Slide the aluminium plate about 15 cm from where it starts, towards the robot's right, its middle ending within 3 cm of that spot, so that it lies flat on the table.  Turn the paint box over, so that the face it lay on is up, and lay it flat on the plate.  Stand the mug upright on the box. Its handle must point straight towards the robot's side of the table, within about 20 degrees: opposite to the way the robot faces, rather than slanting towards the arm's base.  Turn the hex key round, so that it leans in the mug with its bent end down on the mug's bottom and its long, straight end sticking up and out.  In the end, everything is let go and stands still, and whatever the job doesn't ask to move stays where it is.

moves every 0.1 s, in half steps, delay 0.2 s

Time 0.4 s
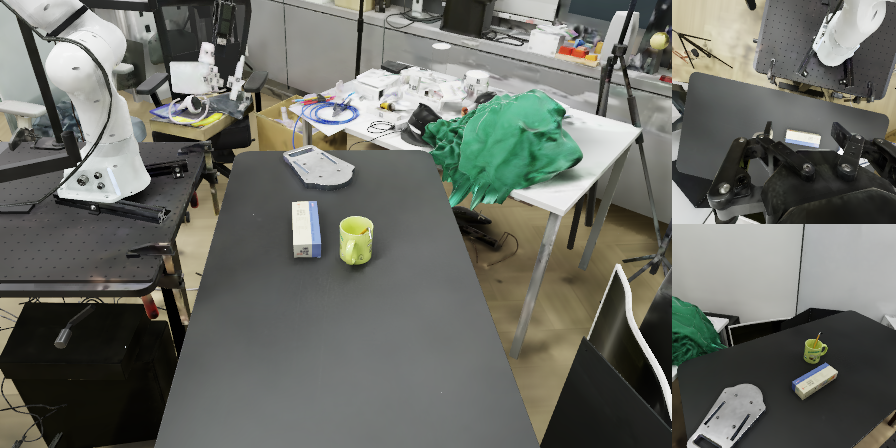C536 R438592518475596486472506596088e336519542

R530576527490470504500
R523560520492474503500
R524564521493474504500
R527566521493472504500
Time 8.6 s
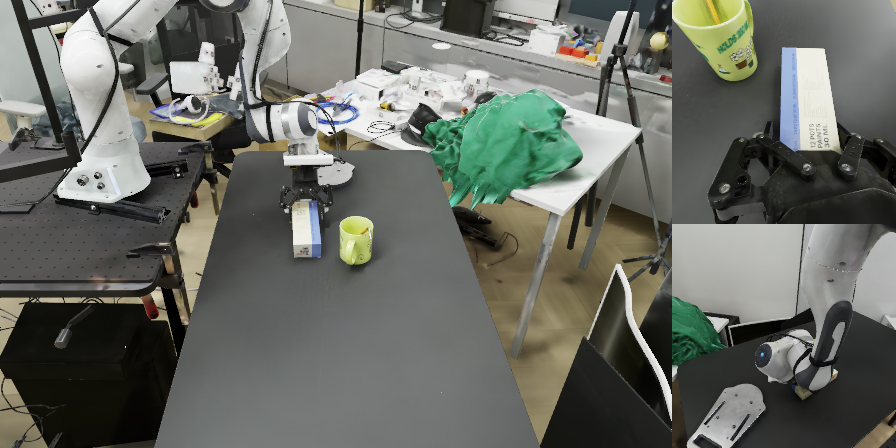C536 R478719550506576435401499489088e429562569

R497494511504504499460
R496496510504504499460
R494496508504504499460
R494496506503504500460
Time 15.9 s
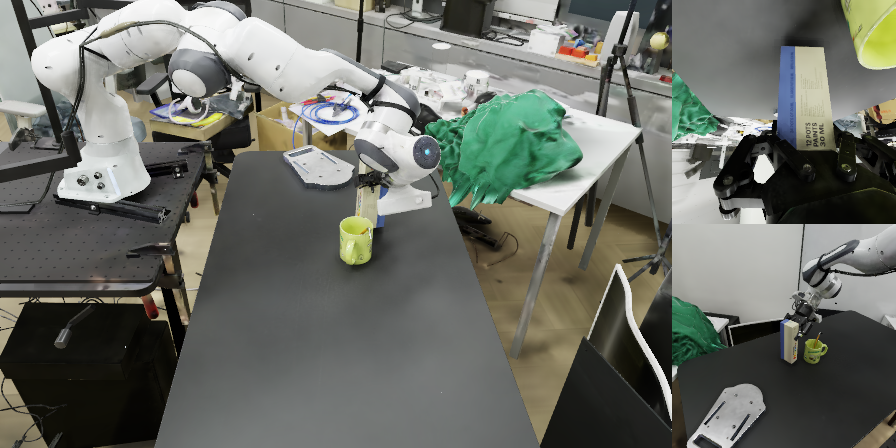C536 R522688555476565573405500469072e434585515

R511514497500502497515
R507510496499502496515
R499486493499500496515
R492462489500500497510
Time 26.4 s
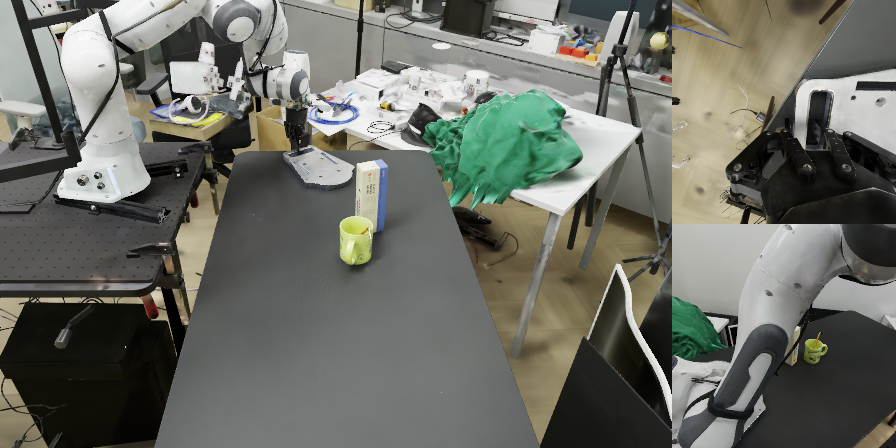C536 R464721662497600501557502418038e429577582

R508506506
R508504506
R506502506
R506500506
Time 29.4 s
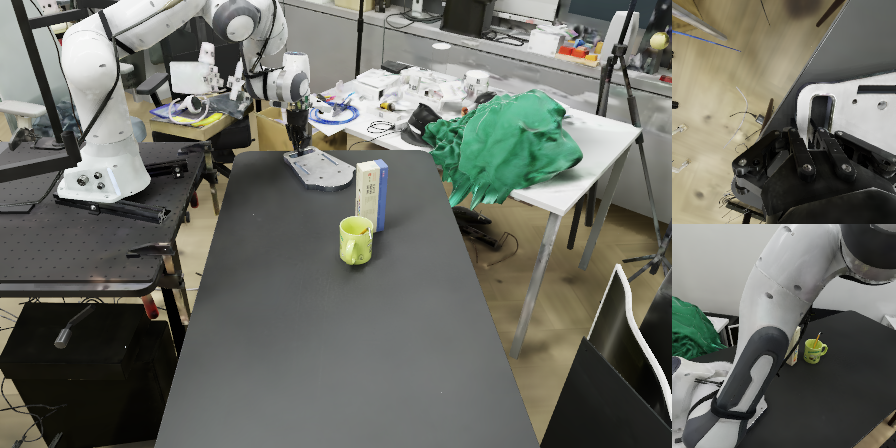C536 R466722660499600501556502417021e429576582

R495476409497502500490
R495476407
R493476405
R492476407
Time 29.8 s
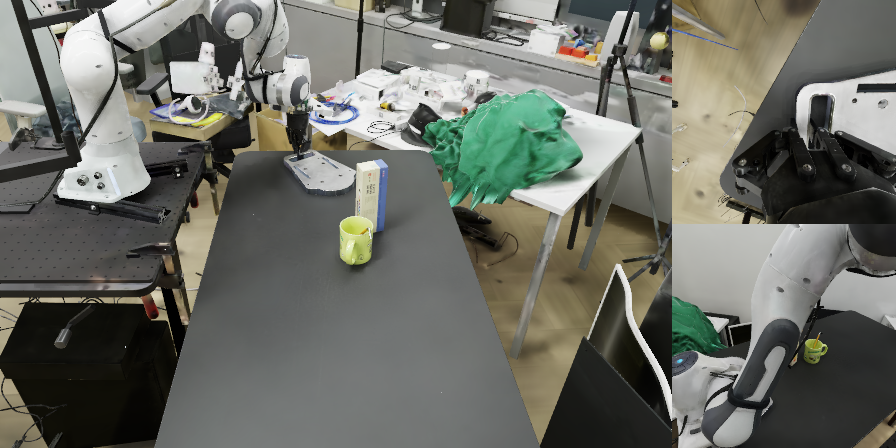C536 R466721653499600502555503416021e430574577

R492476407
R492476407496502499490
R491476408
R489476407
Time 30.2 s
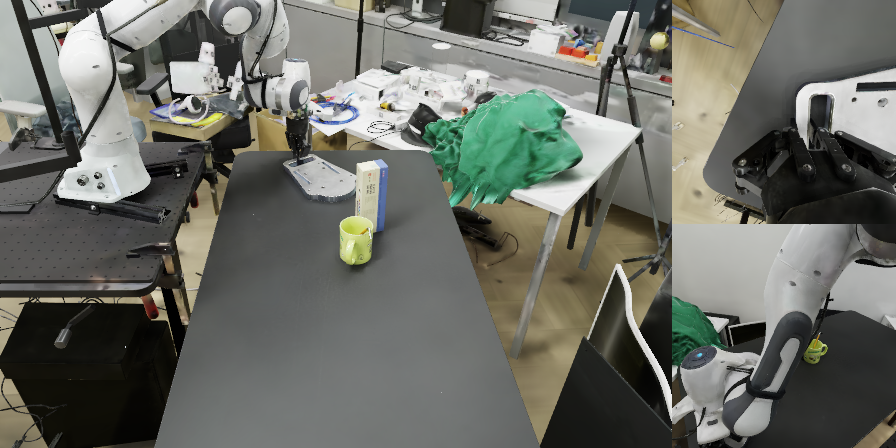C536 R467721644499600502555502416021e431570573

R489476407
R489476407497504500490
R489476407
R488476408
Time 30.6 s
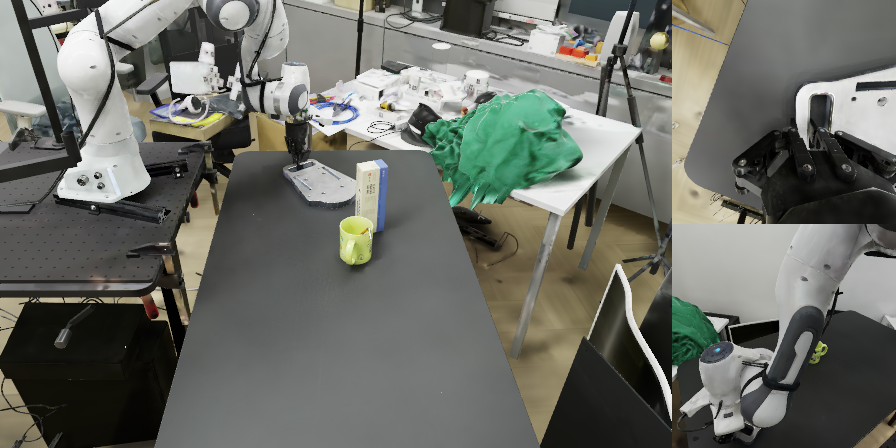C536 R467721635499600502554502416021e431567570

R486476426
R486476443
R486482460
R487488470
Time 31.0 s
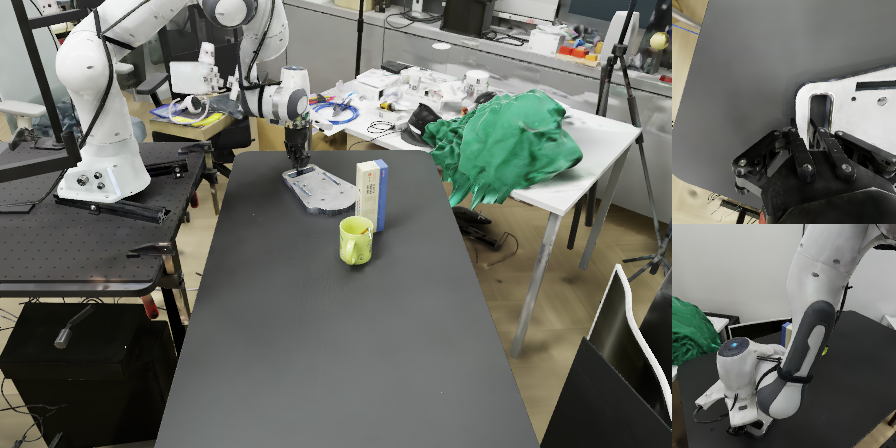C536 R467721627499600502553502415021e431565566

R489490477497500500515
R487494482497500500515
R487494482497500500515
R487492484497500500508
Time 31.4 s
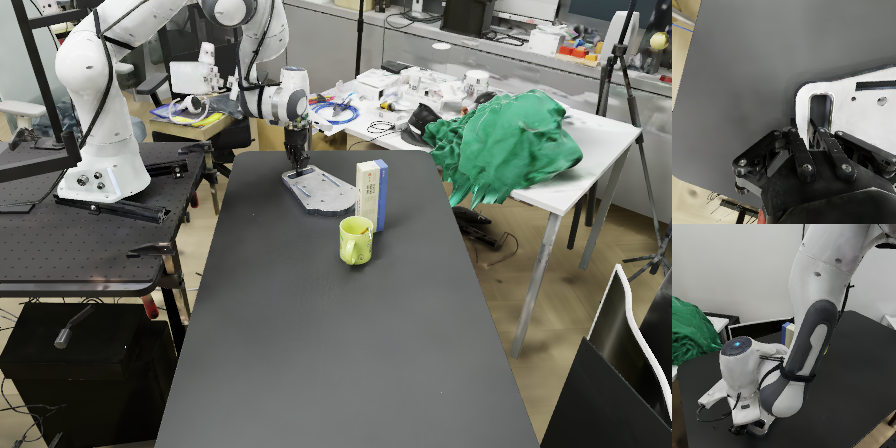C536 R467721626499600502553502415027e431565566

R487466490
R489442494
R487418496
R484402493
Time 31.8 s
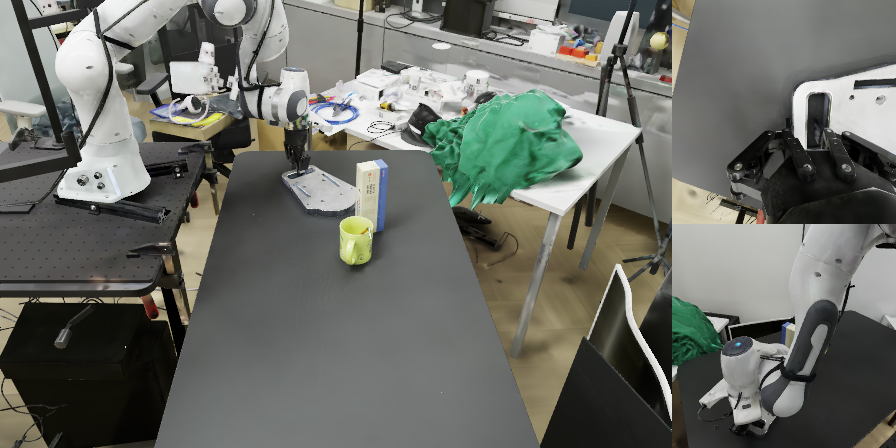C536 R467721626500600502553501415035e431564565

R480420483
R477444477496500504500
R475468474496500504500
R473482476496500507500
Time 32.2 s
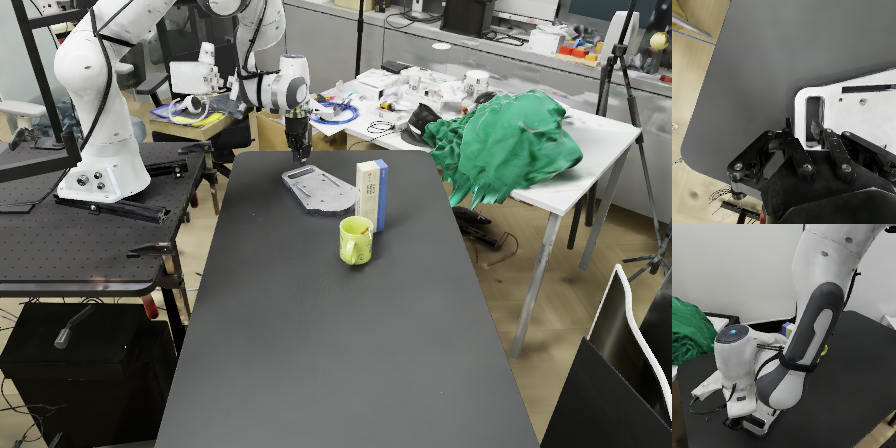C536 R469711628502600502553501415035e429558564

R476486479496500507500
R479484482497500506500
R485484484
R490486487
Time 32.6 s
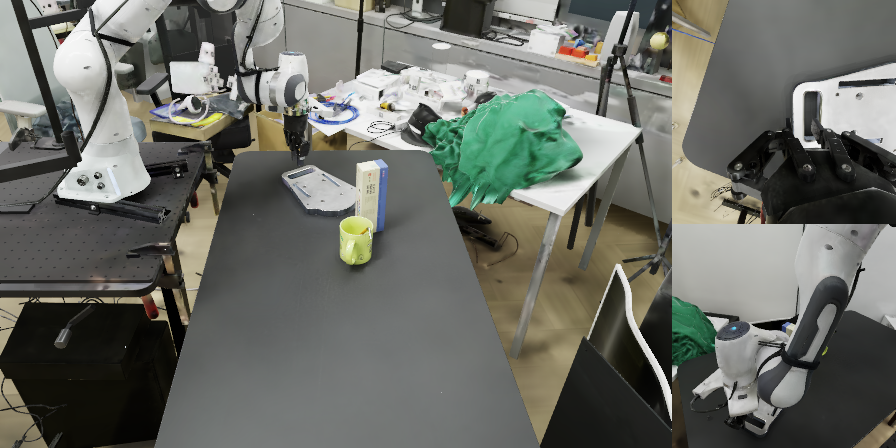C536 R466710626500600501552501414035e427556563

R494490491
R497496497
hold
R501502504
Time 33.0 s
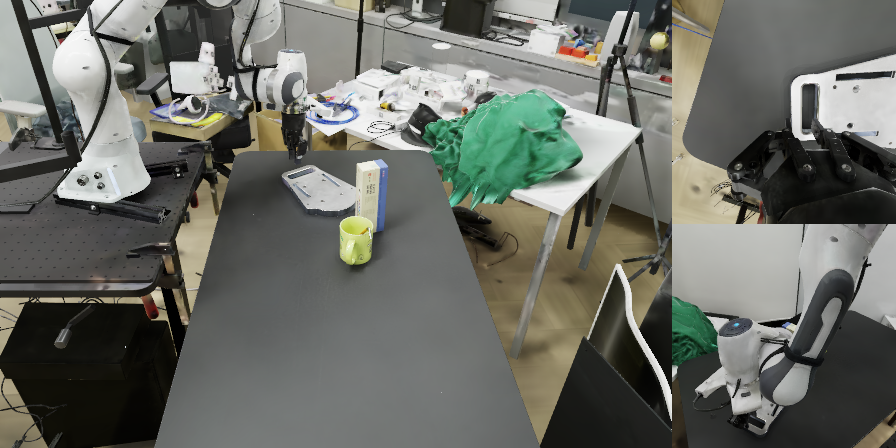C536 R465708625499600501552501415035e427554562

R503504503
R503504503
R503504503
R503504503
R503504503
R503504503
R503504503
R518498487496512490500
R534492472492524480500
R547484459489534469507
R553474456487538462507
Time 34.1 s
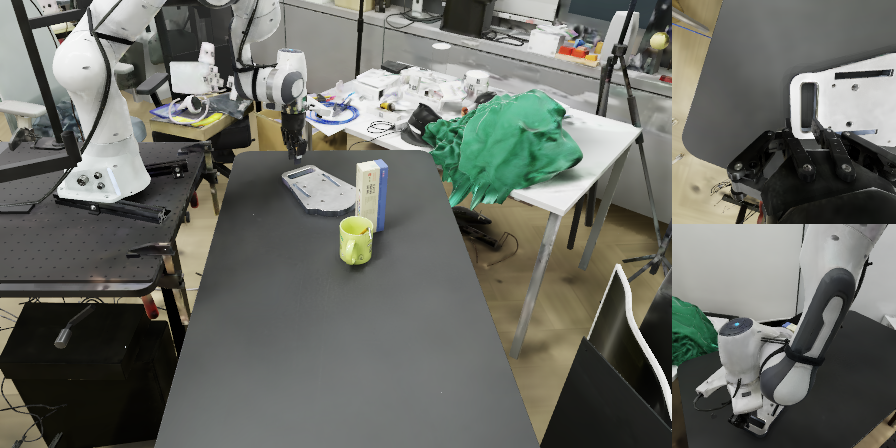C536 R466709623500600499549499413035e425553564

R553466456489538460509
R547462456490540459500
R544462454492540460507
R541462451492540460500
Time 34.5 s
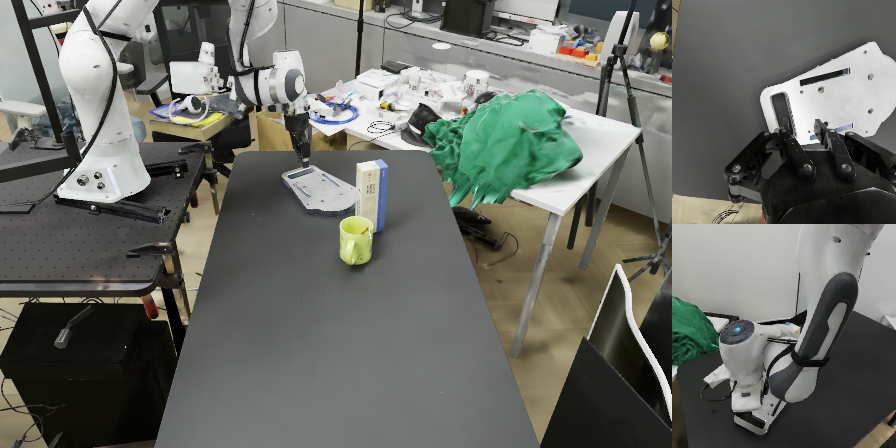C536 R475707615517598489531484406045e421551571

R540464449492540460507
R541466448492540460500
R541466445490540462506
R543466446489540460500
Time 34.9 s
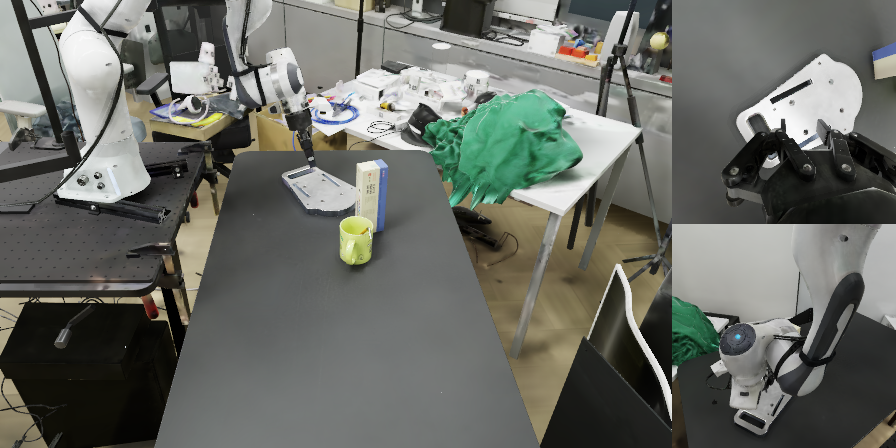C536 R482703608531593478508475404053e416548577

R547466448489540460506
R550466451487540459500
R554466452489540458508
R555470454489538458500
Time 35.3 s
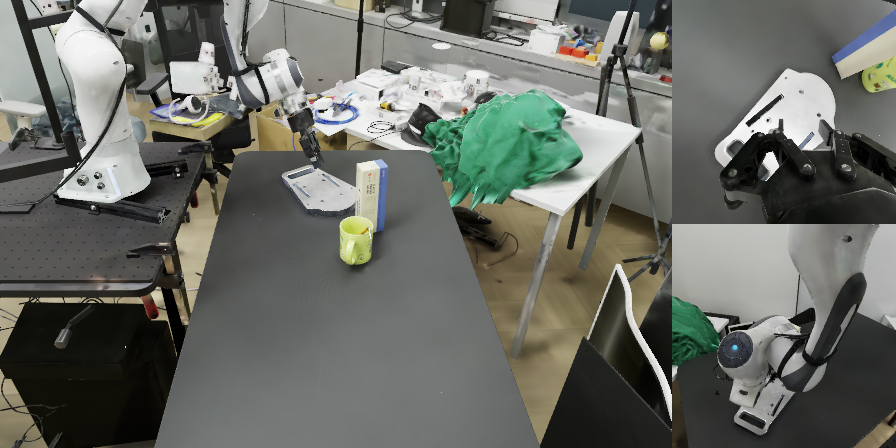C536 R489698598541583462480468407060e413548582

R557474455489538458507
R560480455489536458500
R560482455489536458506
R560484455489538458500
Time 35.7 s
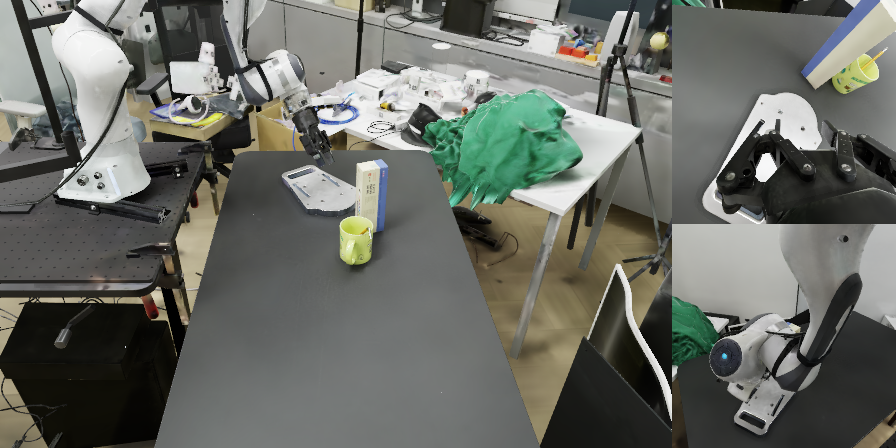C536 R494694591545574450459467415067e411549585

R561486456487538459506
R561486456487540459500
R560486458489540458506
R560488458489538458500
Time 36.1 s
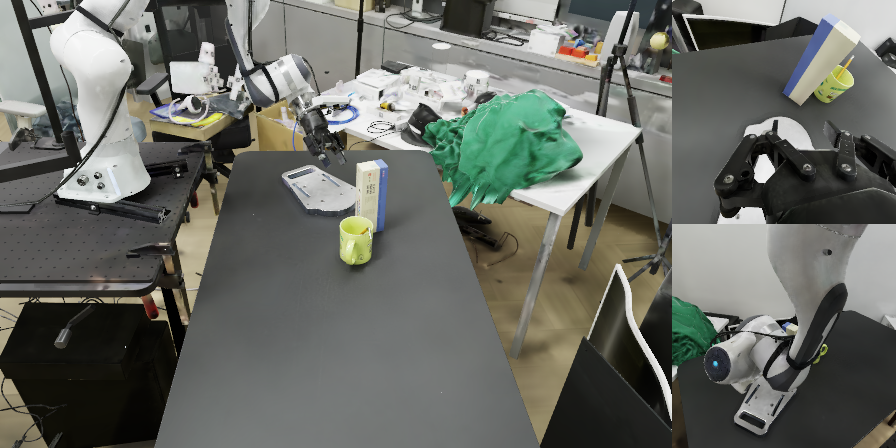C536 R502690582546561436438470427073e412553588

R560488458487538456507
R561486456487538456500
R547494473492528466500
R545494478492524469500
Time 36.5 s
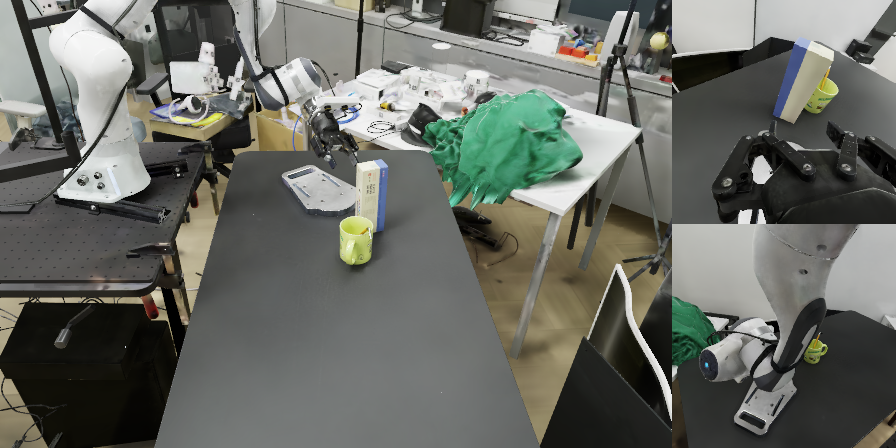C536 R508686574541549423421478443081e415559592

R543492478492524469500
R541490476492524469500
R535494485493516476500
R533498487494514477507
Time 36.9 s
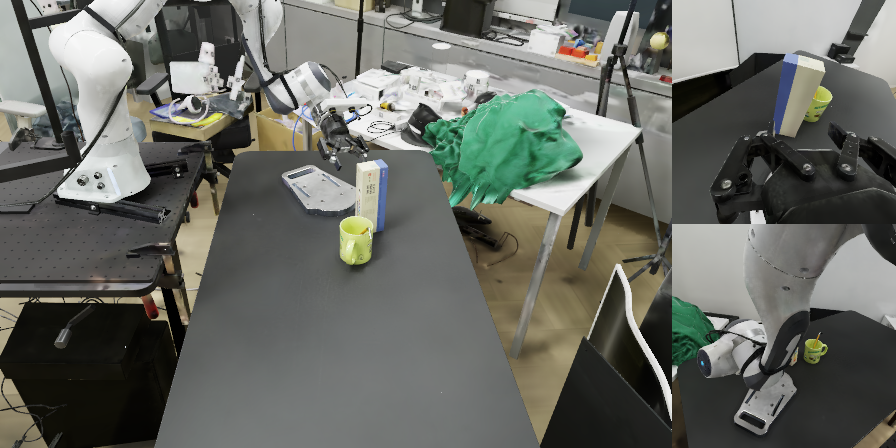C536 R512685570536541416412485455081e417566593

R528498489494514477507
R528496489494514477506
R528496489496512479500
R528496489494512480500
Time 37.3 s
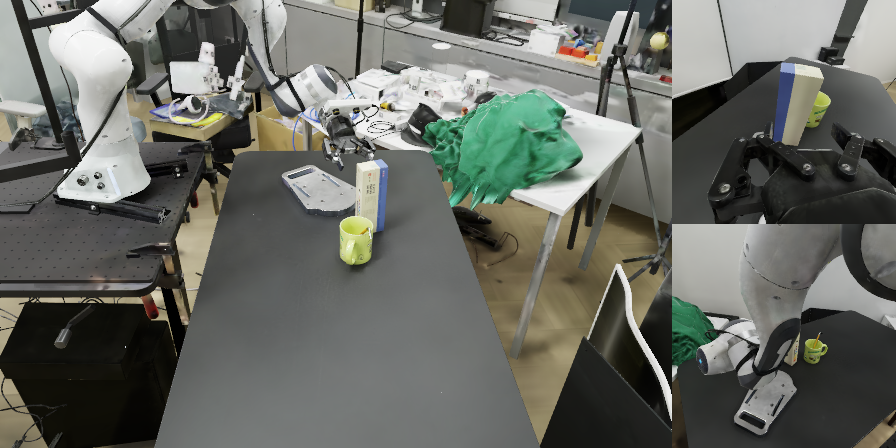C536 R515684567533537413408490461088e418570594

R527496487494512480500
R526498489496510482500
R523500492497508483500
R518502496500504486500
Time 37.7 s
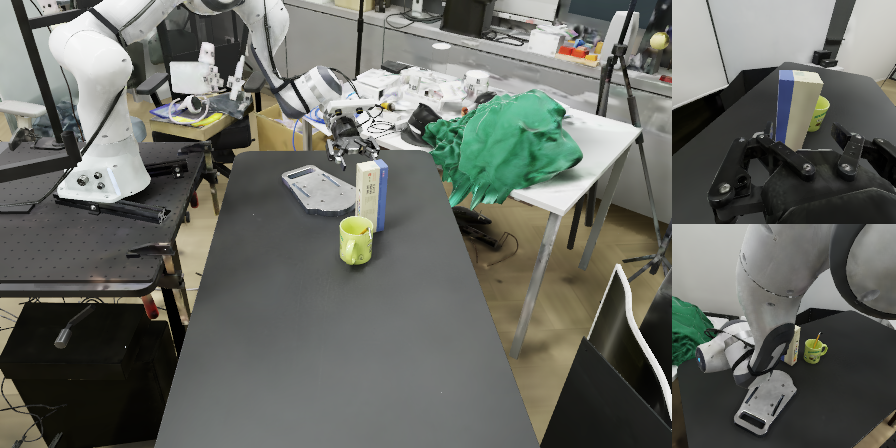C536 R517683565530533410406493467088e419574595

R517502497499502487500
R516500499500502489500
R513500499500502489500
R513500499500502492500
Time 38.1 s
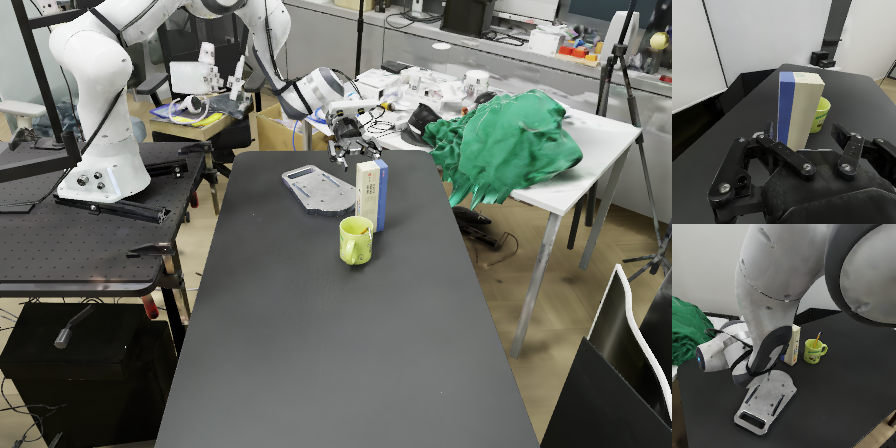C536 R518683565529532410406495468088e420575595

R507502499
R506502500
hold
hold
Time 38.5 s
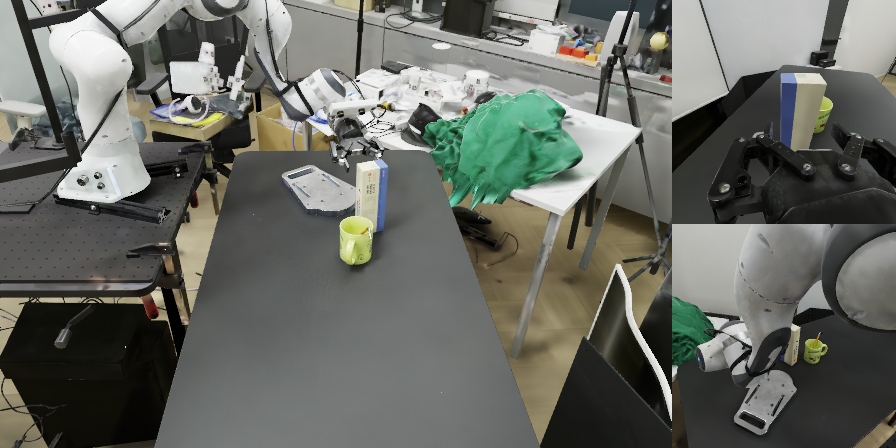C536 R519683565530531410405499469088e420576595

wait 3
R497498489499496501500
R494498477499492501500
R493500467499488501500
R490502465500484500500
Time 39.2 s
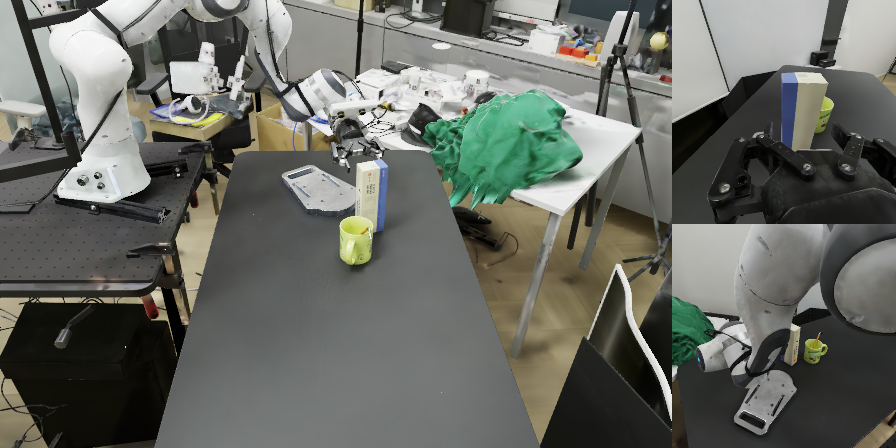C536 R519683564530531409405499469088e420577595

R489500474501486501500
R489496486504488501500
R493496487506492503500
R497498483506492503500
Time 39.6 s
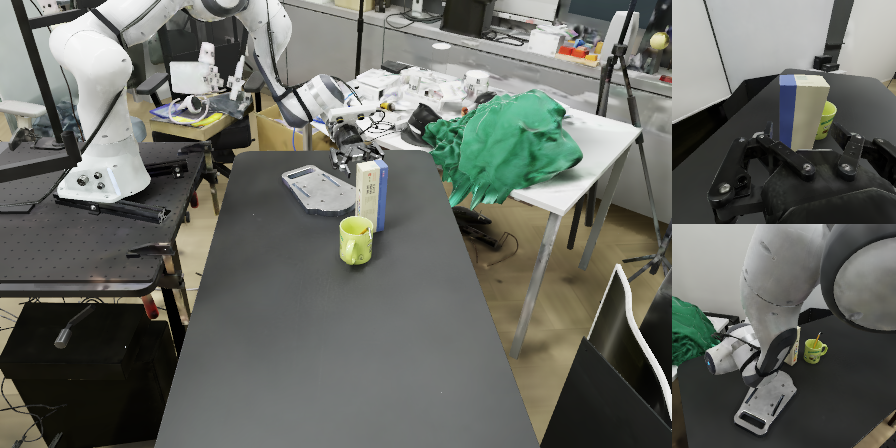C536 R519684559533528410406498465088e420576595

R502502476504492501500
R503506472504494501500
R504508470506494503500
R506510472506494503500
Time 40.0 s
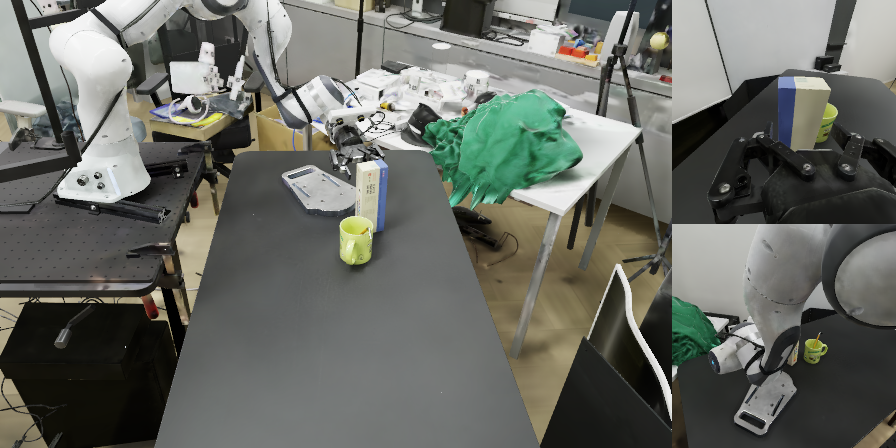C536 R520684556534528410407498464088e421576594

R506510480506494503500
R504510482504494501500
R504510484504494501500
R504512484504494501500
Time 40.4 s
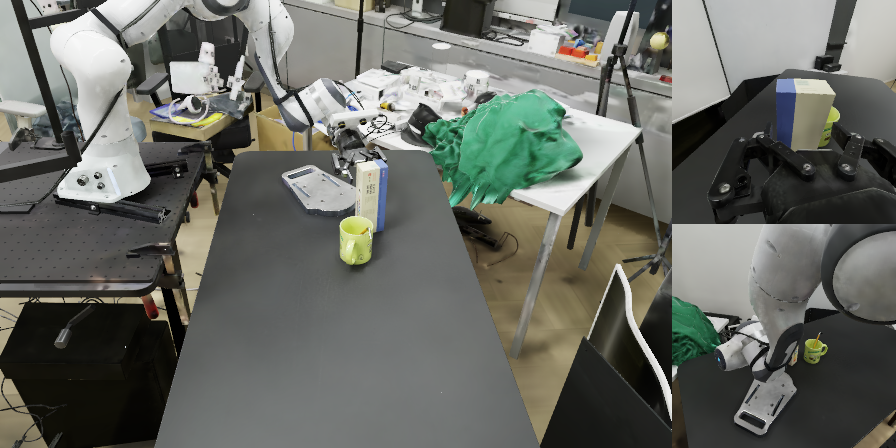C536 R521685552533529410406498465088e422576592

R503512489504492501500
R504512487504492501500
R506512486504494501500
R507510487504494501500
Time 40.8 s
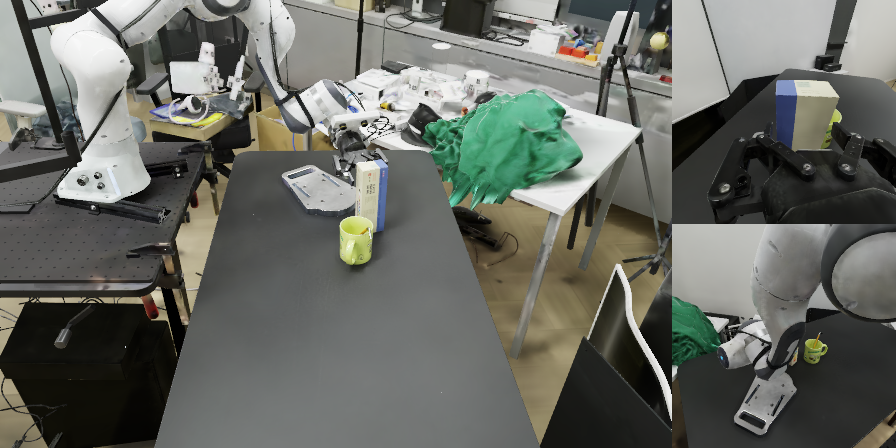C536 R522685551534529410407498464088e423576592

R506510492504494501500
R504510496504494501500
R503510500503494500500
R501508501503492500500
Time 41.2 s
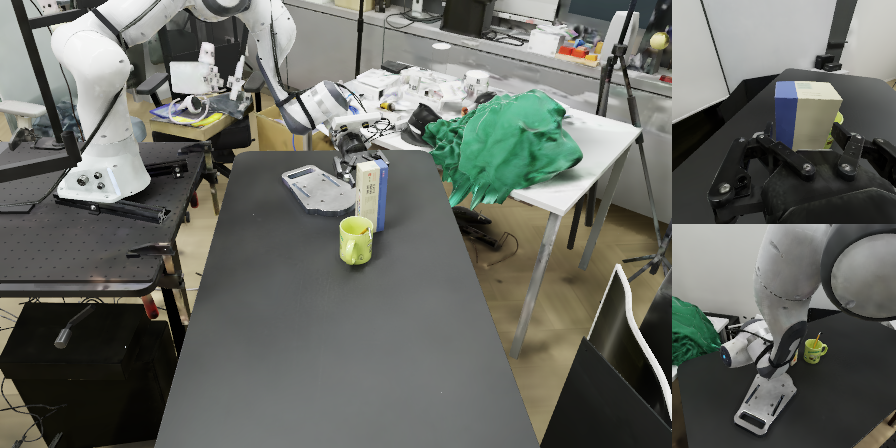C536 R522685549533529410406498465088e423576591

R500506500503494500500
R497504497
hold
R497496500
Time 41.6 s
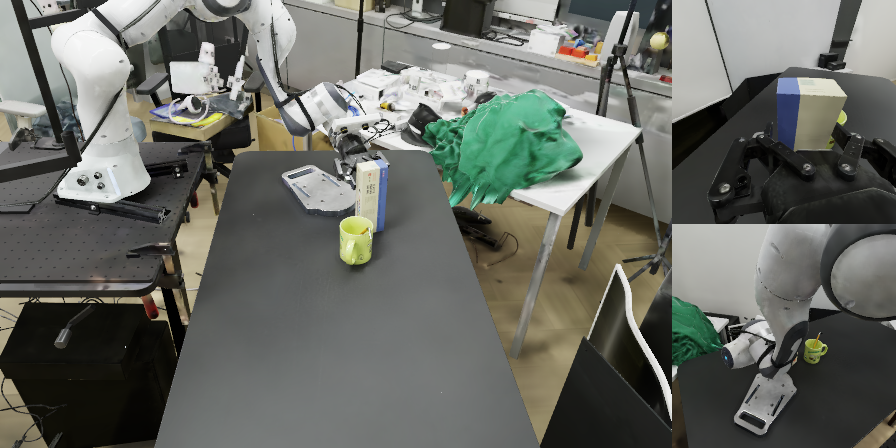C536 R523687549536530412407499462088e423576591

R497494503
R497492503
R497492503
R497494503
R499496501
